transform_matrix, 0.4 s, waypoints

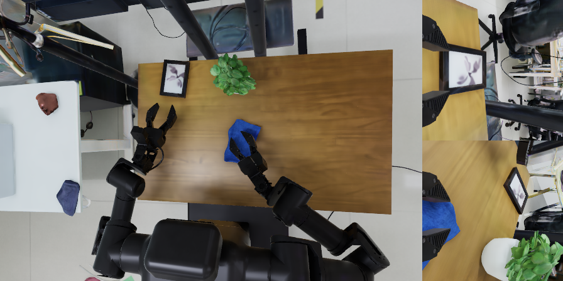R 320 -64 59, 68 47 -56, 56 -83 -1, 41. L 443 233 81, 86 -12 -50, -13 -99 0, 61. Camera 310 -182 1126, 0 21 -98, 1 -98 -21
right matrix: 0.469 0.562 0.681 0.320 0.311 -0.827 0.468 -0.064 0.827 -0.007 -0.563 0.059; gripper: 0.041
left matrix: 0.497 -0.132 0.858 0.443 -0.063 -0.991 -0.117 0.233 0.866 0.004 -0.501 0.081; gripper: 0.061

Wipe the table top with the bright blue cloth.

right matrix: 0.469 0.563 0.681 0.321 0.312 -0.827 0.468 -0.064 0.827 -0.007 -0.563 0.045; gripper: 0.040
left matrix: 0.498 -0.132 0.857 0.444 -0.062 -0.991 -0.117 0.233 0.865 0.005 -0.501 0.081; gripper: 0.060
